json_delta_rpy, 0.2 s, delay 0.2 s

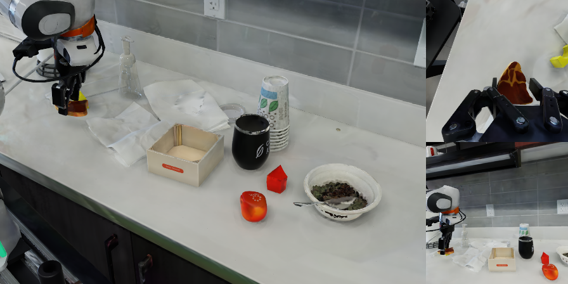R 330 209 92, -7 24 -97, 83 55 7, 57. Camera -157 -792 687, 58 59 -55, 72 -70 1

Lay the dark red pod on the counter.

{"arm": {"position": {"x": -3.3, "y": 7.4, "z": -20.5}, "rotation": {"roll": 0.0, "pitch": 0.0, "yaw": 2.0}, "grip": 0.20}}
